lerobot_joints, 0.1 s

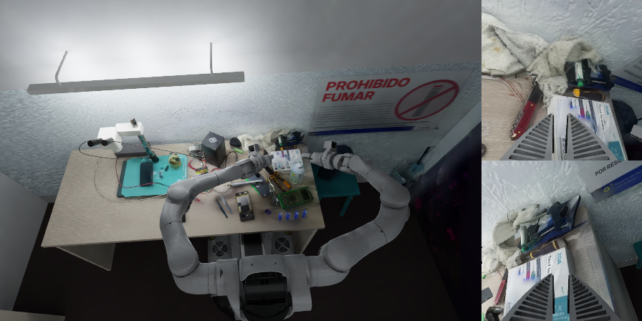R joints 14 -68 -129 -81 131 -23 4, 671 -323 72, 60 38 -71, -8 -85 -52, 20. L joints 10 23 99 -83 -134 -1 33, 682 -131 69, 58 -45 -67, -6 -85 52, 18. Camera -146 49 1367, 53 -1 -85, -6 -100 -2
{"right_j1.pos": 14.0, "right_j2.pos": -68.0, "right_j3.pos": -128.8, "right_j4.pos": -80.9, "right_j5.pos": 131.4, "right_j6.pos": -22.8, "right_j7.pos": 4.4, "right_grip.pos": 17, "left_j1.pos": 10.2, "left_j2.pos": 23.3, "left_j3.pos": 99.4, "left_j4.pos": -82.7, "left_j5.pos": -134.2, "left_j6.pos": -1.4, "left_j7.pos": 32.7, "left_grip.pos": 15}

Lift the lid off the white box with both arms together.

{"right_j1.pos": 13.1, "right_j2.pos": -67.5, "right_j3.pos": -128.9, "right_j4.pos": -80.1, "right_j5.pos": 131.5, "right_j6.pos": -22.3, "right_j7.pos": 5.0, "right_grip.pos": 18, "left_j1.pos": 10.6, "left_j2.pos": 22.7, "left_j3.pos": 99.6, "left_j4.pos": -82.0, "left_j5.pos": -133.9, "left_j6.pos": -1.7, "left_j7.pos": 32.4, "left_grip.pos": 15}
